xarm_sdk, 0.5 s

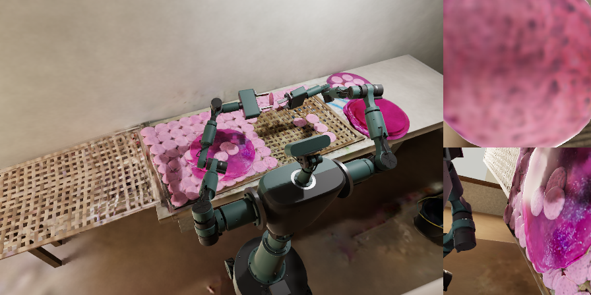R 530 -219 238, 5 97 -25, 30 -25 -92, 79. L 515 -131 314, -15 -99 6, 91 -11 39, 66. Camera -396 481 1182, 61 -23 -76, -36 -93 0
right.set_servo_cartesian([530.1, -219.4, 237.7, -105.2, -17.4, 1.9])
right.set_gripper_position(784)
left.set_servo_cartesian([515.0, -131.3, 314.5, 81.4, 66.9, -16.3])
left.set_gripper_position(653)

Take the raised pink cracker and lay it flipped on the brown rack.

right.set_servo_cartesian([530.9, -216.2, 316.7, -87.3, -22.3, -6.1])
right.set_gripper_position(791)
left.set_servo_cartesian([515.0, -131.3, 314.4, 81.5, 66.9, -16.3])
left.set_gripper_position(632)
